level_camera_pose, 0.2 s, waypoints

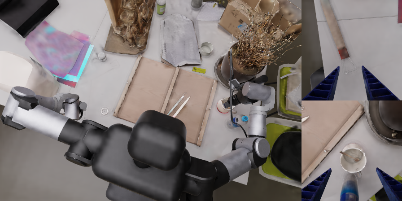R 478 1174 320, -8 98 17, 90 0 43, 102. L -447 1242 266, -31 94 13, 37 -1 93, 50. Camera 1318, 0 96 26, 100 0 0
R619793330492598517590500543102 L388810317469594513537499593050

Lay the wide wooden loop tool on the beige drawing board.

R619793330492598517590500543103 L380811316468594509528500596051
